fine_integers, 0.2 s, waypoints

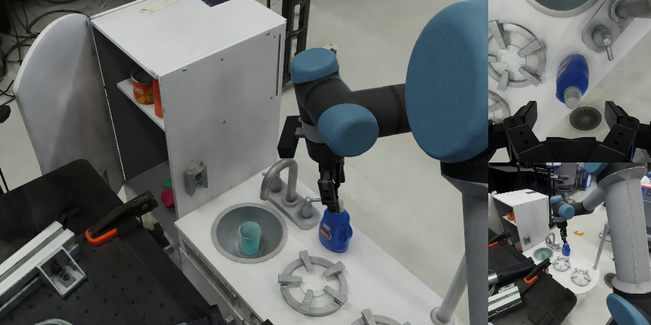R 578 -143 154, -19 -15 -97, 64 -76 -1, 74. Camera 118 403 914, 58 -41 -70, -58 -81 0
57781,-14289,15398,28568,10450,-3601,7377

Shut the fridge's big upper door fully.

58060,-14258,16184,28535,10441,-3475,7368
